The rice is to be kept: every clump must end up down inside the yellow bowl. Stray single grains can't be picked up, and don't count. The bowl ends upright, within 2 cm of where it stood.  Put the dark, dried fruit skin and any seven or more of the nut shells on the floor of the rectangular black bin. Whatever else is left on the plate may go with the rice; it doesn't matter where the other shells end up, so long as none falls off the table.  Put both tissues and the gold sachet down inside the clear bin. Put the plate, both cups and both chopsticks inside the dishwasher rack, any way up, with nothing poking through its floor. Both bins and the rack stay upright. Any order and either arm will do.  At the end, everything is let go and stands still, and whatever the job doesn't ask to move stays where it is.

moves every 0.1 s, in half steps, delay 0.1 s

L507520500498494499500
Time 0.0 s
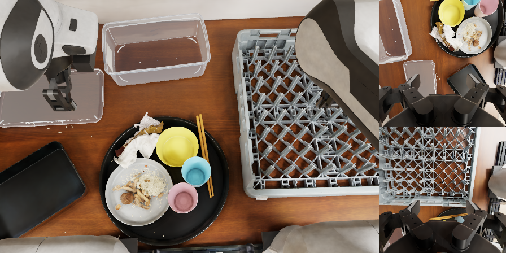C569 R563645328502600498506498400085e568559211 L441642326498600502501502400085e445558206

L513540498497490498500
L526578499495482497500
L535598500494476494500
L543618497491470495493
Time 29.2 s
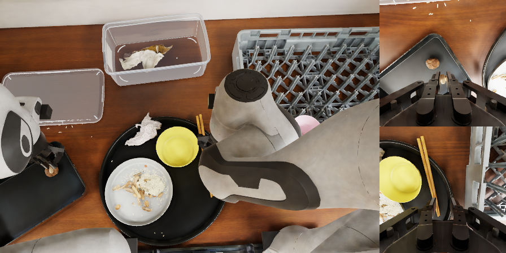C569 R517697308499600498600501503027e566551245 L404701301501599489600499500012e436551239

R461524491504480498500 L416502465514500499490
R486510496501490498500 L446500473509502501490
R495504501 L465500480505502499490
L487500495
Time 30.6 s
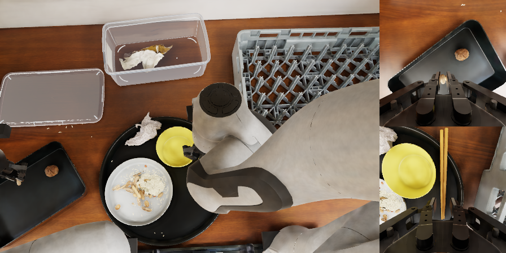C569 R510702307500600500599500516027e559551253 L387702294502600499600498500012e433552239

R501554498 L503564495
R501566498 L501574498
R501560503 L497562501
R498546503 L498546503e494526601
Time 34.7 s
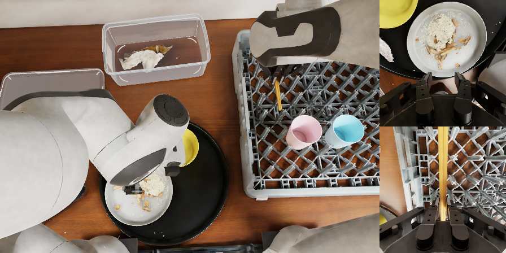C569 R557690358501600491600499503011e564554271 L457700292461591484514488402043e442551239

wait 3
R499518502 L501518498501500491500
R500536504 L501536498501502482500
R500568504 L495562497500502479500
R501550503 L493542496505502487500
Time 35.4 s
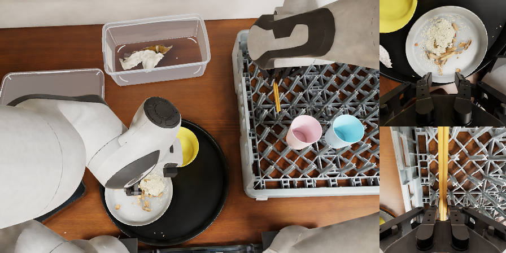C569 R557694358501600491600499503012e563555274 L458705292468593484513487402043e442551243

R501556503 L497548501505502491500e459512587
R498528503 L501524498511502490500e373522558
R501548503 L489536491509500489500e398522568
R501556503 L485550486511502490500e440522579
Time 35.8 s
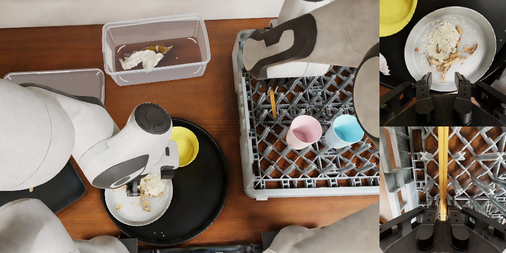C569 R557704358501600491600499503011e561559282 L458710293472595486512489401043e438552253

R501554503 L488554481509502492500e475520578
R500540504 L489554482508502493500e510516575
R499510506502500501514 L487546486515500495500e503514562
R500500504501500503514 L489534491520500493500e498514547
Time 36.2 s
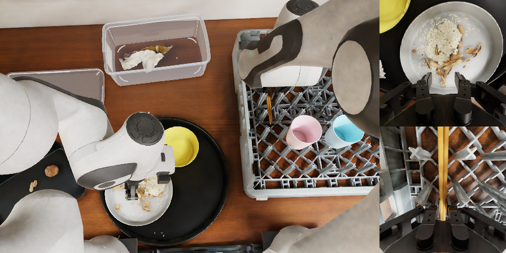C569 R557713358501600491600499503012e559562288 L457715292475596490511492401043e433554260

R502500501500500500514 L492522493515500495486e487510530
R500500500500500500506 L497512494507500495486e484508516
R500484500 L501502498501500498480
R500466500 L504500500501500498489
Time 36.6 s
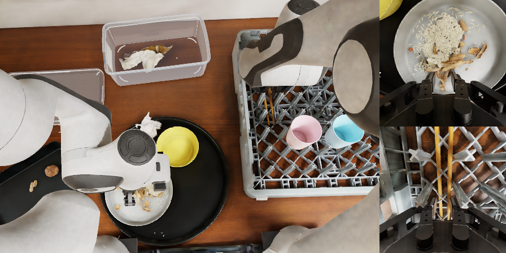C569 R557713359500600491600500503026e560562287 L455719291477597497511500401030e431555265

R501434498 L502500497500500500480
R502418497 L502500497498500499487
R502414497 L502500497498500499481e483504502
R502422497 L502500497498500499487
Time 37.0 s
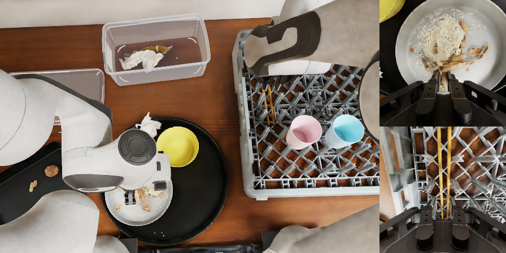C569 R557699359500600491600500503026e562557278 L455718291478597497511500401012e431555265

R501446498 L501500498500502500490
R500464500 L502500501500502500491
R502488501 L502500501500500500491e486504504
L502500501500500500491e483504502
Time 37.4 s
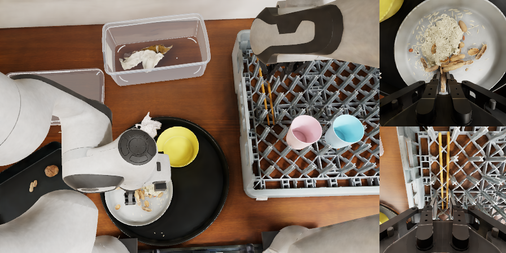C569 R557688359500600491600500503026e565554270 L455718291477597497511499401008e429556265

hold
L502500501
L506482501492500502491
L511462502484500504492
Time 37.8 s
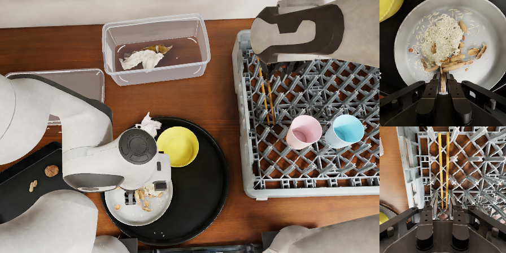C569 R557688359500600491600500503026e565554270 L456718291477597496511499401008e425557264

L517432503478500506492e357534440
L522414506480500502492e342550441
L518430506489500503492
L509456501495502504492
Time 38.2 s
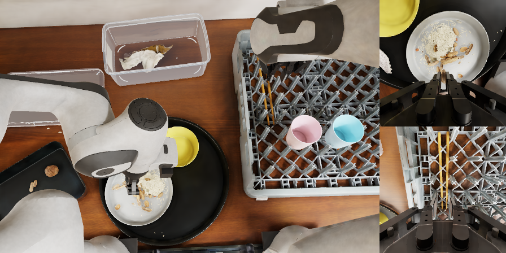C569 R557688358500600491600500503026e565554270 L459705292475596484512487402008e404562255

L508484498
L503494499
hold
hold
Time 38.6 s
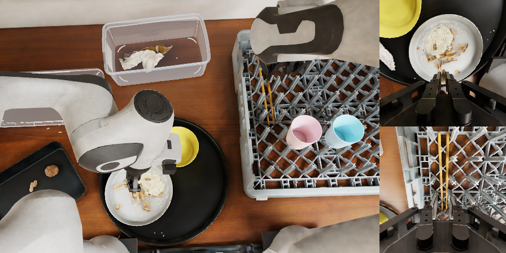C569 R557688359500600491600500503026e565554270 L460701293473595483511486402008e402563252

hold
hold
hold
L484500504497500498492
L469500510496500495492
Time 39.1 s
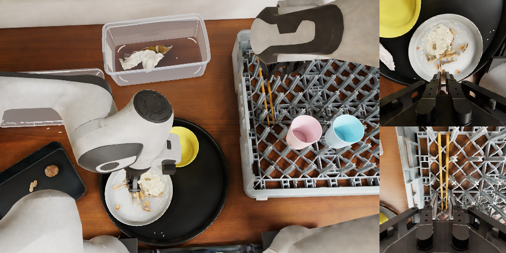C569 R557688359500600491600500503026e565554270 L460701292473595483511486402008e401564251

L438500519494498490492
L420500523495498485492
L397500518495498481492
L387500515500498477492
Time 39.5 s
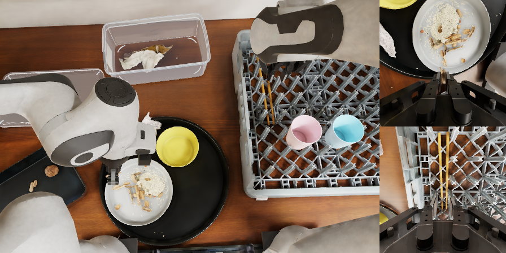C569 R557688359500600491600500503026e565554270 L446701296481596479511481402008e394569239

L381500502504498477492
L381502491507498476492
L387502476509498480492
L392502467513500482492
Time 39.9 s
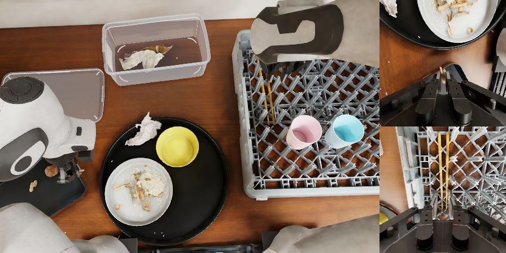C569 R557688359500600491600500503026e565554270 L421701296498598482510482402008e391580209

L410500459509500484492
L427502458505500484492
L452520472502500489492
L468536484501500494492
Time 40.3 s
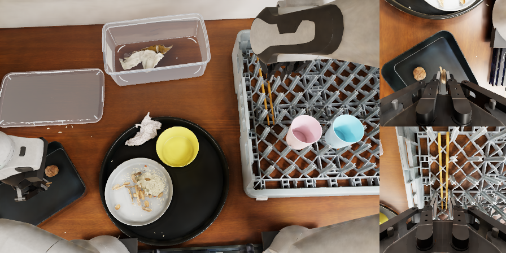C569 R557688359500600491600500503026e565554270 L403702288510599488509487401008e400588188

L490560494
L495572501
L499562506
L497544505
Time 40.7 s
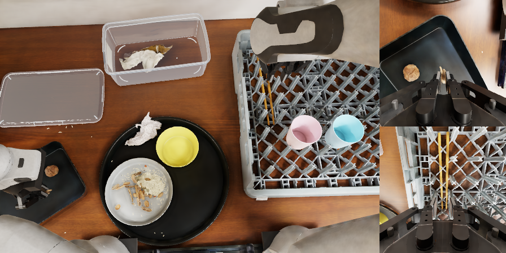C569 R557688359500600491600500503026e565554270 L401714286512599489508488401008e396589191

L497518501500500500516
L498506499500500500516
L497498501500500500515
L499498502500500500507
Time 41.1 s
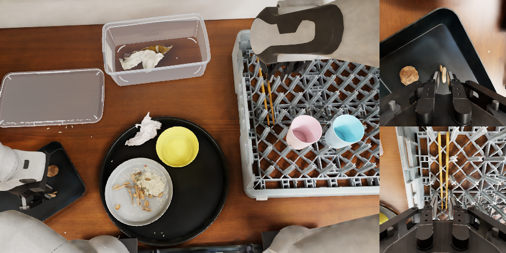C569 R557688359500600491600500503026e565554270 L401718286512599488508487401021e392590194

L499484502
L499470502
L495446497
L495432493
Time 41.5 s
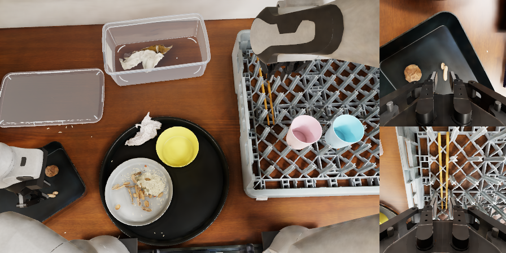C569 R557688359500600491600500503026e565554270 L400714287512599489508488401024e395589193

L485430494
L480436495e539510460
L480456498e519518472
L485470498
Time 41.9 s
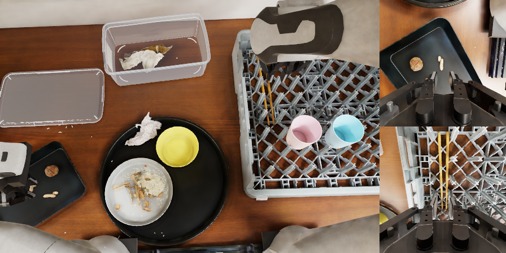C569 R557688359500600491600500503026e565554270 L397701286511599489508488401024e404587186

L494490499
L497494501
hold
hold
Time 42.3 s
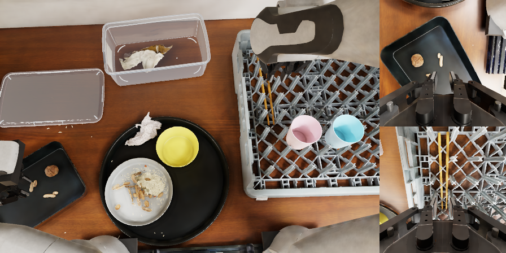C569 R557688359500600491600500503026e565554270 L395698286512599489508488401024e404589185

L516500509498500503500
L528500519497498505500
L556502535496498511500
L567504544495500516500
L593506543492500521500
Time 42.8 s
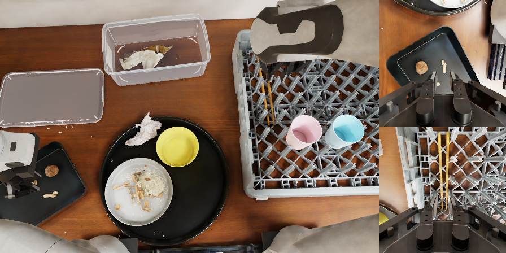C569 R557688359500600491600500503026e565554270 L403698291507599487509486401024e400586191

L607504539491498523500
L617504526491498523506
L616504515491498520506
L614504499492498521500
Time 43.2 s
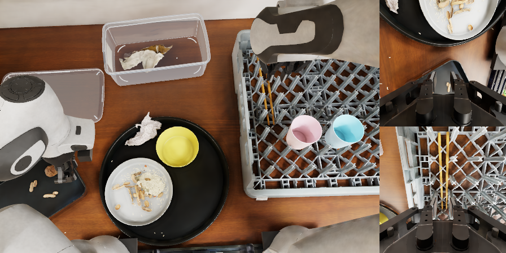C569 R557688359500600491600500503026e565554270 L426699297491598481512482402029e392575215

L613502492494498522500
L599502486499498518500
L582502486502498513500
L553500489502498508500
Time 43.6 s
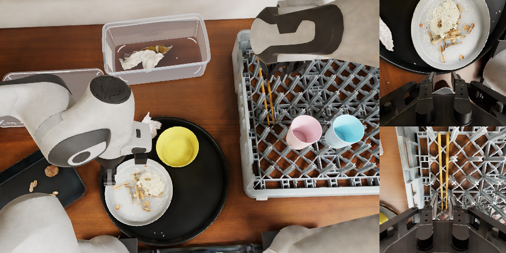C569 R557688359500600491600500503026e565554270 L448700294478595478515481403030e396566241

L536502491
L515502497
L504500500
hold
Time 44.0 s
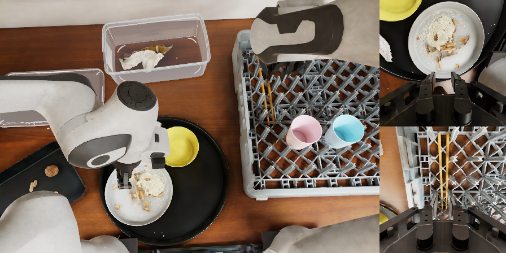C569 R557688359500600491600500503026e565554270 L454700293475594478516482403030e401563247

hold
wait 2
L503518499504502498506
L504536498506506494506
L501564494508508493507
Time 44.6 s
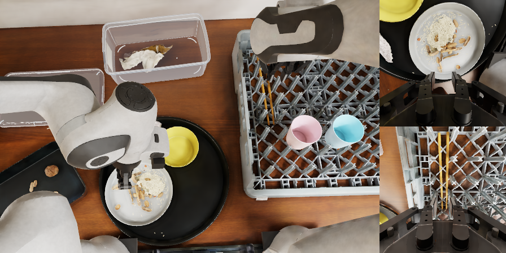C569 R557688359500600491600500503026e565554270 L455702293476595480515483403034e403562249

L499574495513506494500
L497562498512502495500
L495544497509500496500
L496526502508500498500
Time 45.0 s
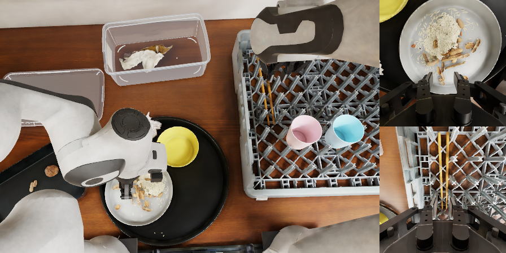C569 R557688359500600491600500503026e565554270 L454715292480597487511489401039e419556258

L495520501508500498500e551496527
L498514499513500498500e512502519
L498510499516500496500
L499504502511500497490
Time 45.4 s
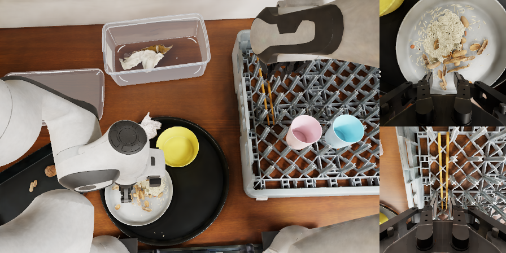C569 R557688359500600491600500503026e565554270 L454718292481598495510497401039e429555264

L501502498503500499490e496502502
L502500501500500500484
L500500500502500501490
L499500502500498500483
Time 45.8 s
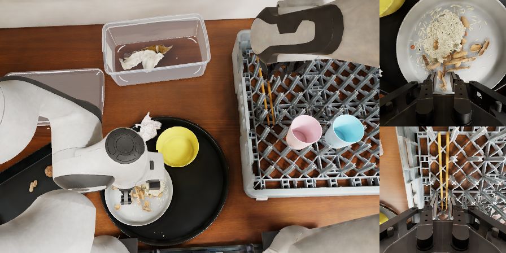C569 R557688359500600491600500503026e565554270 L454719292482598498510500401023e427556264

L499500502500500500490
L500500500500500500492
hold
hold
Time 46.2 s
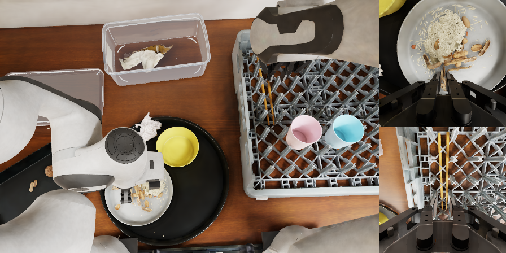C569 R557688359500600491600500503026e565554270 L454719292482598498510500401009e426556264

hold
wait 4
L500498500500500500490
L500498500500500500490
L500500500500500500493e498500499
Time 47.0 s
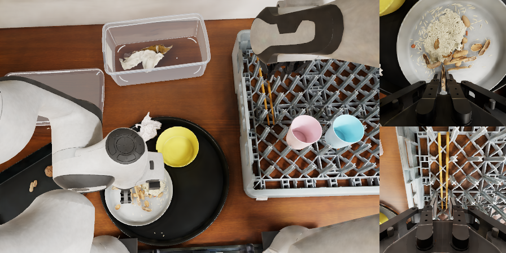C569 R557688359500600491600500503026e565554270 L454718292482598498511500401006e426556264

L500502500500500500494e512498503
L502500501500500500494
hold
hold
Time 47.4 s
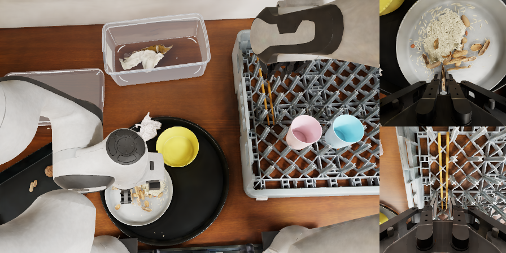C569 R557688359500600491600500503026e565554270 L454719292482598498511500401006e427556264

hold
L505480503490500501494
L510460503479500504494
L512430507475500504494e349542421
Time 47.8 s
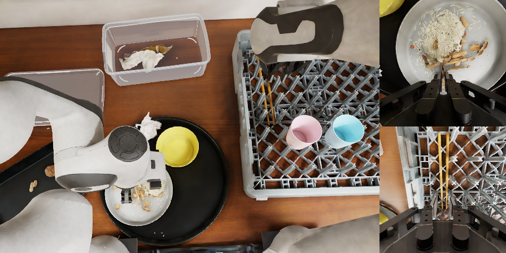C569 R557688359500600491600500503026e565554270 L454717292481598494511496401006e421557262

L513414510478500506494e385544428
L517428507488500505494
L510450506494500503494
L498478503
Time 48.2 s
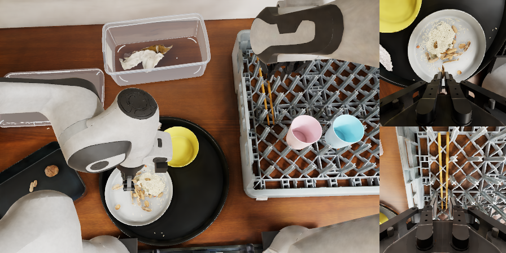C569 R557688359500600491600500503026e565554270 L457703293478596481511483402006e399565251

L499490502
L498496503
L497496501
L497496501
L497496501
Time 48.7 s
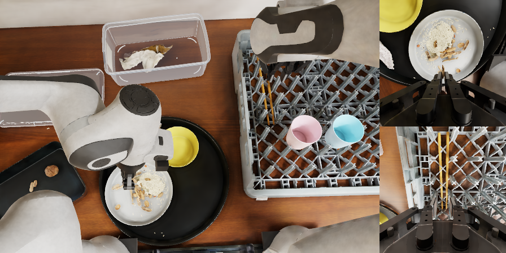C569 R557688359500600491600500503026e565554270 L457701293477595481511483402006e398565250

hold
hold
hold
hold
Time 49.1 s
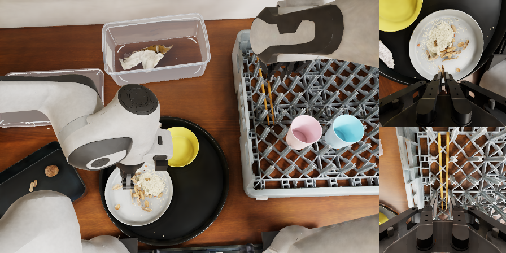C569 R557688359500600491600500503026e565554270 L457701293477596481511483402006e398565249

hold
L483500506499500497494
L463500511498500496494
L429502519496500491494
L411502522497500489494
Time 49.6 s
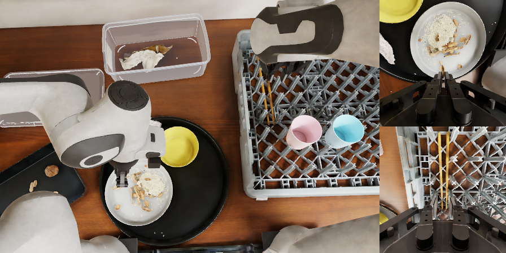C569 R557688359500600491600500503026e565554270 L452701295479596480511481402006e395567243

L389502516500498484494
L378500510504500481494
L370502496509498480494
L372502485511498481494
